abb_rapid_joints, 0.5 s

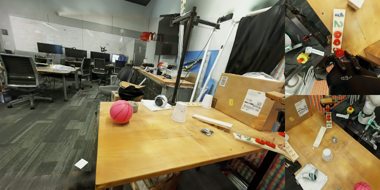R joints -38 -15 0 -148 -2 135 88, 337 -264 91, 1 -1 -100, 82 -58 1, 36. Camera 91 535 330, 91 -30 -29, -28 -95 13
MoveAbsJ [-37.8,-14.6,-0.1,-148.4,-1.6,135.3,88.0], vmax, fine, tool0;
g_MoveTo 35.8;

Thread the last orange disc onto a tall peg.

MoveAbsJ [-38.1,-14.5,-1.2,-149.4,-1.4,135.8,85.4], vmax, fine, tool0;
g_MoveTo 0.0;
